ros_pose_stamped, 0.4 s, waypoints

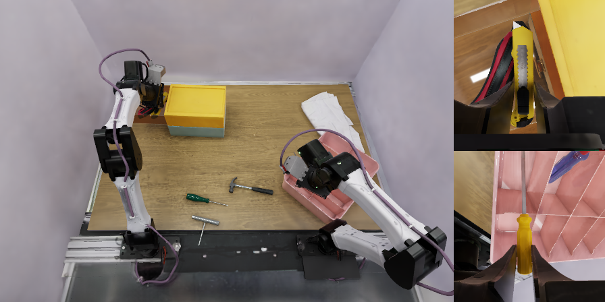R 156 -271 132, 24 -4 -97, 84 -49 23, 17. L 543 308 127, 60 -27 -75, -37 -93 4, 22. Camera -165 43 961, 50 -1 -87, -1 -100 0
right_pose: {position: {x: 0.1560, y: -0.2706, z: 0.1315}, orientation: {x: 0.857, y: 0.501, z: 0.092, w: 0.077}}
right_gripper: {position: 0.0171}
left_pose: {position: {x: 0.5429, y: 0.3080, z: 0.1269}, orientation: {x: 0.920, y: -0.169, z: 0.343, w: 0.083}}
left_gripper: {position: 0.0225}

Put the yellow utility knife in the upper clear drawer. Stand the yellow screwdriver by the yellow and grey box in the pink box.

right_pose: {position: {x: 0.1686, y: -0.2579, z: 0.1049}, orientation: {x: 0.857, y: 0.500, z: 0.104, w: 0.076}}
right_gripper: {position: 0.0000}
left_pose: {position: {x: 0.5445, y: 0.3101, z: 0.1343}, orientation: {x: 0.910, y: -0.171, z: 0.370, w: 0.078}}
left_gripper: {position: 0.0000}
